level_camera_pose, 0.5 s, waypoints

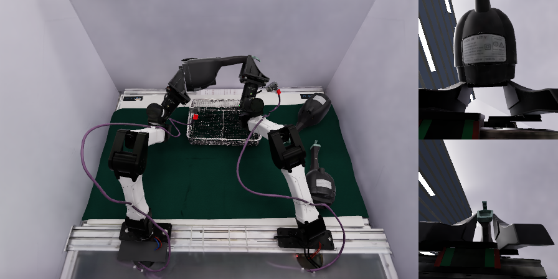R 135 610 761, 26 -62 74, -13 74 66, 39. L -132 621 702, 63 -43 64, -16 74 65, 73. Camera 964, -3 84 54, 100 4 0
R534652440526438574487574566039 L467655426563457564484574565073

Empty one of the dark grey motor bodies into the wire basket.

R533653440524439575486575565000 L466654425562455564485574566032
